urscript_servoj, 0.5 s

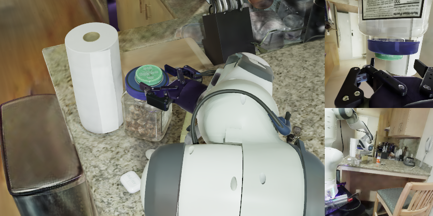R joints 18 2 -3 -132 112 117 -139, 557 335 198, 34 94 -9, -94 34 0, 86. Camera -206 -4 907, 66 27 -70, 38 -93 0
servoj([0.3083, 0.0311, -0.0530, -2.3018, 1.9508, 2.0505, -2.4243])
rq_move(1)

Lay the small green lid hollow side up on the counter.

servoj([0.3191, 0.1038, -0.0428, -2.2302, 1.9674, 2.0603, -2.4354])
